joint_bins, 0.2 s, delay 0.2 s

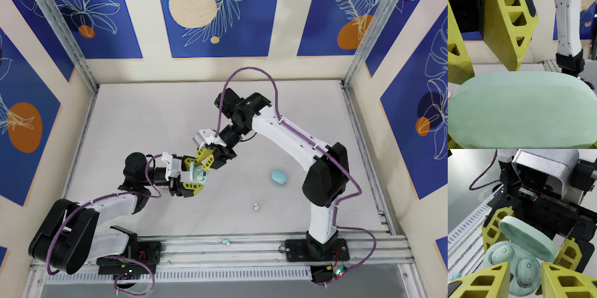R joints 41 108 104 -73 -57 -74, 202 54 251, -46 71 -53, 84 54 -1, 23. L joints -21 72 16 55 69 1, 182 63 203, -1 -100 -1, -100 1 0, 58. Camera -179 -9 961, 52 0 -86, -2 -100 -1

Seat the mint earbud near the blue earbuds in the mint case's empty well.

129 127 125 132 128 129 66 128 128 128 128 128 128 49
